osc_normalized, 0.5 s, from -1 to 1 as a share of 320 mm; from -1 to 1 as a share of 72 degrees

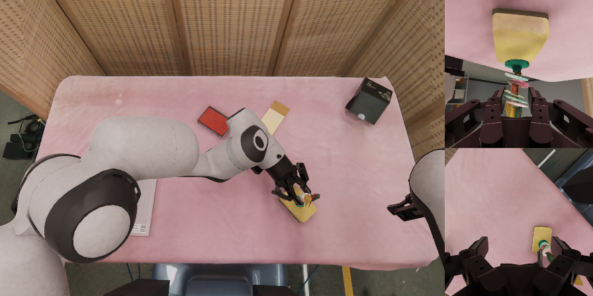R 354 -436 307, 0 0 -100, -72 69 1, 85. L 380 -273 104, -58 -67 -46, 76 -65 0, 31. Camera 237 -19 870, 35 0 -94, 4 -100 2

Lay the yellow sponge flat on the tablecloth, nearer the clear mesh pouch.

[-0.001, 0.000, 0.000, 0.001, 0.002, 0.000, -1.00, -0.002, 0.000, 0.000, 0.000, 0.000, 0.000, 0.27]
